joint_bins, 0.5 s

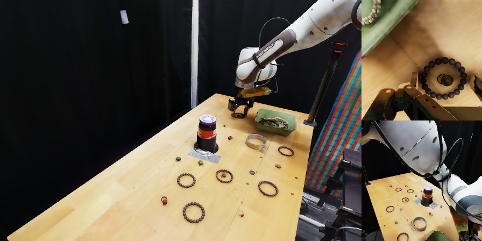R joints -15 50 -4 -86 6 136 11, 669 -230 8, 0 0 -100, 56 83 0, 74. Camera 357 658 484, 55 -67 -50, -78 -63 -1

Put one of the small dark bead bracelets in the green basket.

128 128 128 128 128 128 128 204
